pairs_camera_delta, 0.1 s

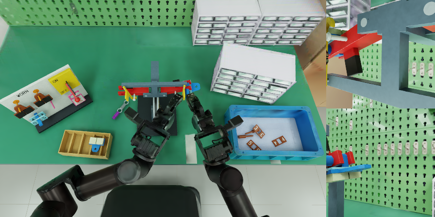R 102 -39 778, -37 -84 40, 0 43 90, 14. L 56 -38 765, 53 -77 36, 0 -42 -91, 0. Camera 990, 0 -43 -90

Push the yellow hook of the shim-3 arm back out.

R: position x=+0 y=+0 z=+0 grip=-4 | L: position x=+2 y=+0 z=-1 rotation rx=+0.1 ry=+0.1 rz=+0.3
